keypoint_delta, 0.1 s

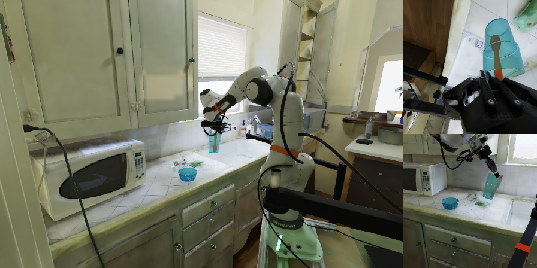R 130 330 1362, 32 83 46, -89 11 43, 4. Camera 581, 0 24 97, 100 0 0

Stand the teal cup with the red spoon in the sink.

R536528572517486507529483510
